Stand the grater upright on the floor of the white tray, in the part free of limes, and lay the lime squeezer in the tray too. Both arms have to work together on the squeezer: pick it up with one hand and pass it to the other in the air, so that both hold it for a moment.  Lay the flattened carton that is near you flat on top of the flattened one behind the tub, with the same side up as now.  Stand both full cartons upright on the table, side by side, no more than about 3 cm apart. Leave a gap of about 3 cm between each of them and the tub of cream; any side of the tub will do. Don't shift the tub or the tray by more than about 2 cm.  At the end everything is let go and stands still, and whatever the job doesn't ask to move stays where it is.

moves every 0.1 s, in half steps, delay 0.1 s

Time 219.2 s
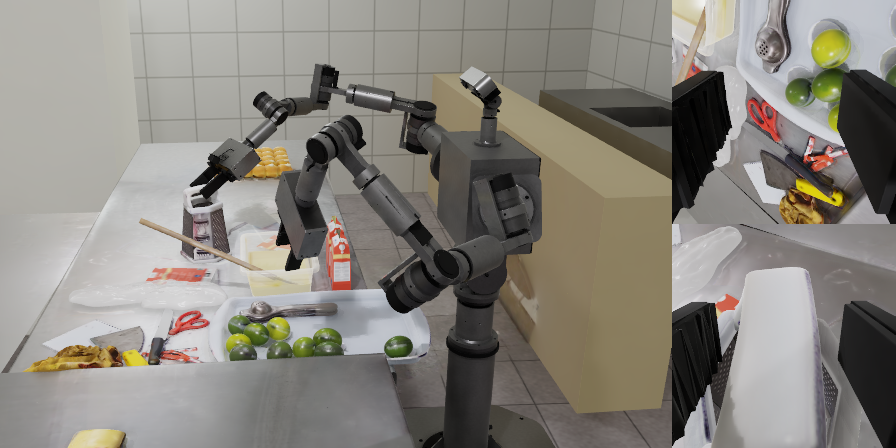C520 R409649715431556453444499583035e487607817 L477641586477583550533555424051e544626535

R500500500500498500465
R500500500500500500465
R500500500500500500465
R500456500
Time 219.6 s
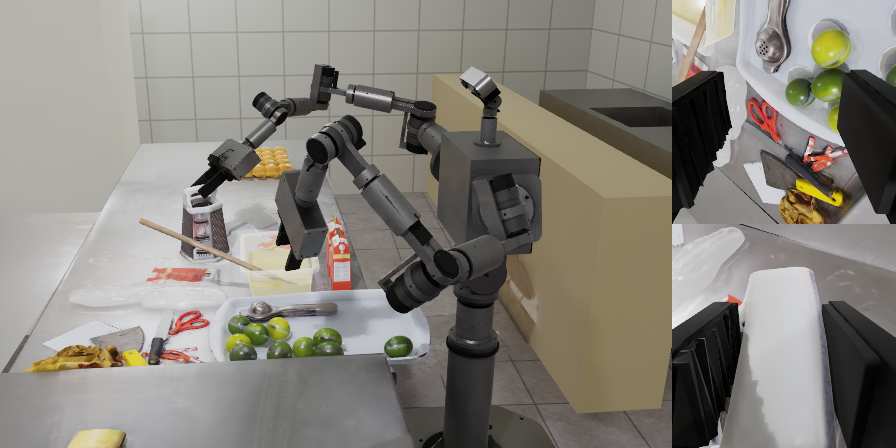C520 R409649715432556453443499582035e487606816 L477641586477583550533555424051e544626535

R501412499
R514394489499494501490
R527402482500488500490
R543410476500482500490
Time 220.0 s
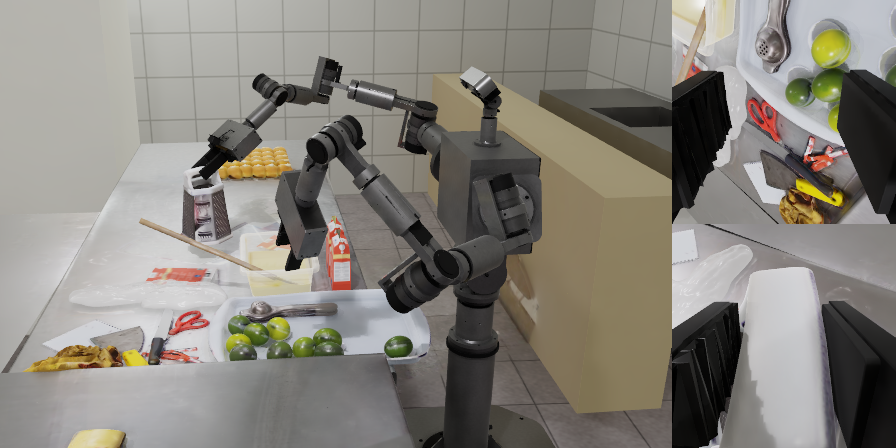C520 R412632713435557451439499579035e488601815 L477641586477583550533555424051e544626535

R555416468497476500490
R559422466497474500490
R562424466500472500490
R560424465500474500490
